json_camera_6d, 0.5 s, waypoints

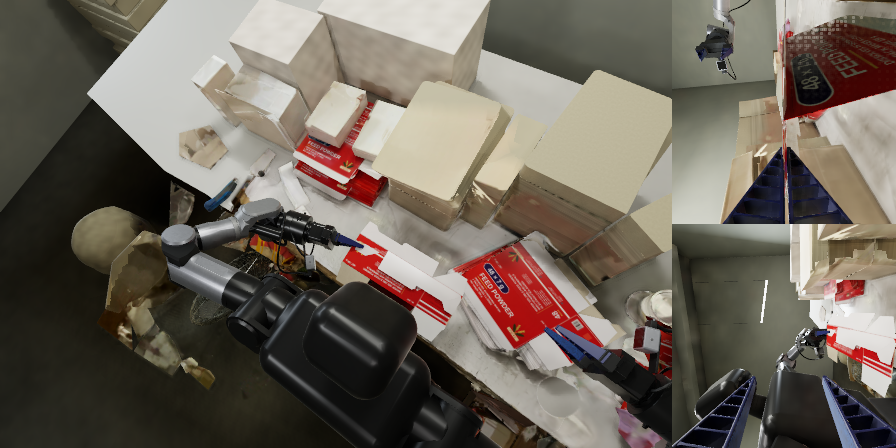R 419 203 699, -68 -63 38, 22 31 92, 67. L 69 64 1028, 93 33 -17, 10 23 97, 5. Camera 1176, -23 -31 -92
{"right": {"position": [0.419, 0.203, 0.699], "rotation": [0.695, -0.715, 0.074, 0.223, 0.314, 0.923], "gripper": 0.067}, "left": {"position": [0.069, 0.064, 1.028], "rotation": [-0.357, 0.917, -0.179, 0.098, 0.228, 0.969], "gripper": 0.005}}

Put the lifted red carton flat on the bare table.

{"right": {"position": [0.419, 0.203, 0.699], "rotation": [0.695, -0.715, 0.075, 0.223, 0.314, 0.923], "gripper": 0.068}, "left": {"position": [0.036, 0.051, 1.083], "rotation": [-0.361, 0.917, -0.171, 0.055, 0.204, 0.977], "gripper": 0.000}}
